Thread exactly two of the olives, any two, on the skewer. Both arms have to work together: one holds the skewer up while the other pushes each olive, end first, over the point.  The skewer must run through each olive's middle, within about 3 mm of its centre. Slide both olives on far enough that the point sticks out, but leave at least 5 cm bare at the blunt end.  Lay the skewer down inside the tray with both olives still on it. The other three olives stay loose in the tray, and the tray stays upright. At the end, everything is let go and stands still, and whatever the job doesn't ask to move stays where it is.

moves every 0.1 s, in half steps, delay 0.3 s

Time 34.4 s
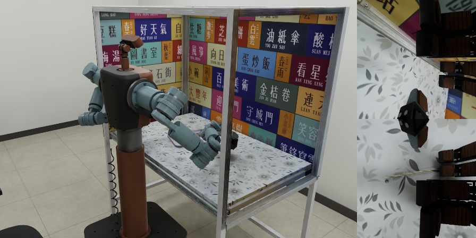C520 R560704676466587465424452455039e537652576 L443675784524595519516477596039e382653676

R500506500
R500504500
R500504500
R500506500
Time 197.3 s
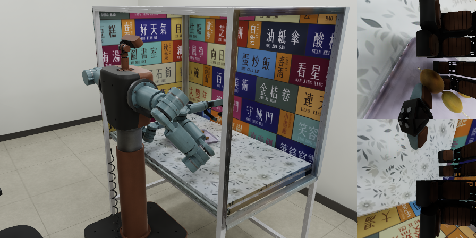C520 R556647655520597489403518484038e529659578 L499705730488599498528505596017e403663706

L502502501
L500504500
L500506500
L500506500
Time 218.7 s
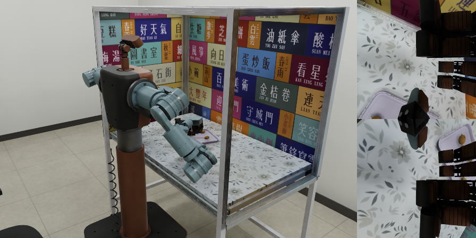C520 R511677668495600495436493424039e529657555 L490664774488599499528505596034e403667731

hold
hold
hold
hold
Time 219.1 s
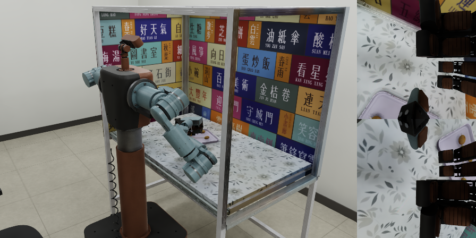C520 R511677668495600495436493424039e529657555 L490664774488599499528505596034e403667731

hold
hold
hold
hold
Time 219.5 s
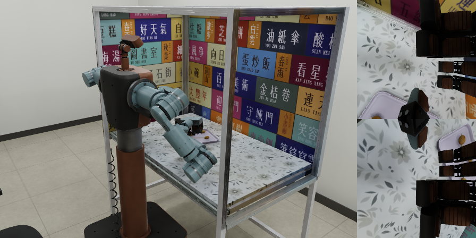C520 R511677668495600495436493424039e529657555 L490664774488599499528505596034e403667731

hold
hold
hold
hold
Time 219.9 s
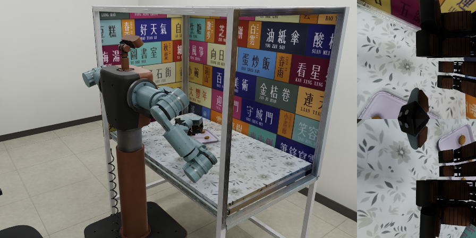C520 R511677668495600495436493424039e529657555 L490664774488599499528505596034e403667731

done
